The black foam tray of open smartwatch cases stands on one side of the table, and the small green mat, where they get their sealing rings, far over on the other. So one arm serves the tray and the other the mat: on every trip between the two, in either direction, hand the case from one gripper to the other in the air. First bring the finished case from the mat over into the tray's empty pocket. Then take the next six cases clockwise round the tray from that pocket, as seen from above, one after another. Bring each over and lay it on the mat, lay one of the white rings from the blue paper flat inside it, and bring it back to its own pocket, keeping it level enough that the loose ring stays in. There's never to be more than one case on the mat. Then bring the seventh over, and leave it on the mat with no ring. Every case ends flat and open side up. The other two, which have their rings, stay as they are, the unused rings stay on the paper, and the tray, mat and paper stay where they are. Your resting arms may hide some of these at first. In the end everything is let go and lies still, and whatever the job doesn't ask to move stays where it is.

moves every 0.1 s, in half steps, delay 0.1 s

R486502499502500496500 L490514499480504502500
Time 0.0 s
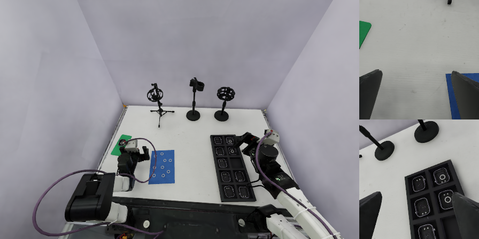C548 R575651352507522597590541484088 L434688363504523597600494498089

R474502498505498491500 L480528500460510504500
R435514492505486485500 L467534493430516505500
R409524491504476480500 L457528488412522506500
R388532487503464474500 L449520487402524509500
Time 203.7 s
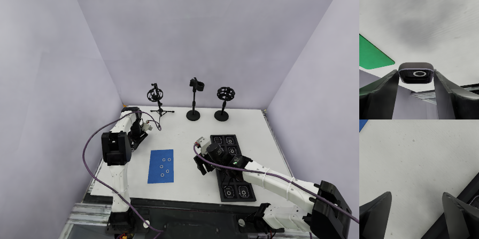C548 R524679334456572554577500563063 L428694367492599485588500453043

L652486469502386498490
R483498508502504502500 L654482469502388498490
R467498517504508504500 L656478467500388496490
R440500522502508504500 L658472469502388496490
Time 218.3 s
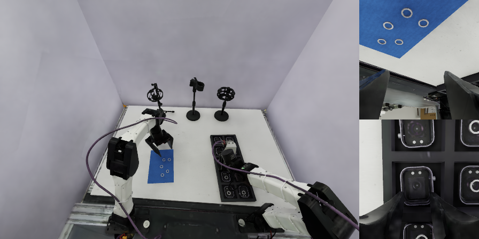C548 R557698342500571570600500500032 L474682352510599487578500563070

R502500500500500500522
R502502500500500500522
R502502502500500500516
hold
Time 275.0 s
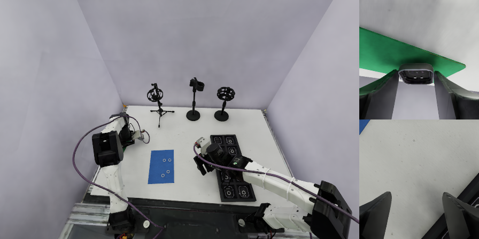C548 R524679334456572554578500563063 L398704376486599494532498405044

hold
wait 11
L500486504502500500517
L501474506504500502517
L501474506504500502516
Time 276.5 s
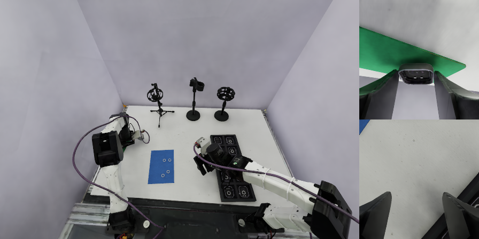C548 R524679334456572554578500563063 L398704376486599494532498405058

L499474510
L499476510
L499474510
L500466504
L500454500502500500500
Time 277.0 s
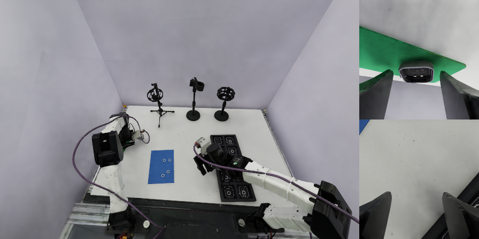C548 R524679334456572554578500563063 L398704376486599494532499405060

L502444498
L502434498
L514430497504494500500
L528426497506490499500
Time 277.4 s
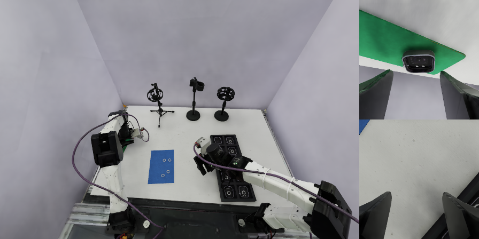C548 R524679334456572554578500563063 L398698376485599495532500405060

L575444489509484493466
L619464483513482487466
L668484470514480477475
L697502463515480464500
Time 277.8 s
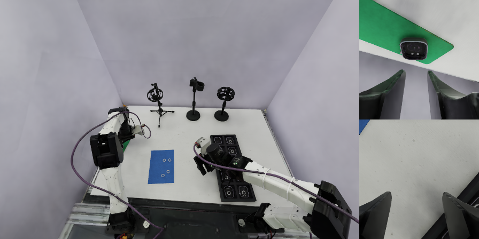C548 R524679334456572554578500563063 L408691373487599497538502408026

L698508465516476458500
L692508468520474454500
L686502470522472454500
L688496470522472454500
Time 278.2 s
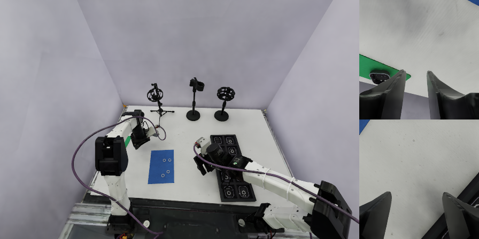C548 R524679334456572554578500563063 L435692365503600502546500411026

L684490470522474456500
L680490471520478458500
L664496470516484462500
L650500476517490466500
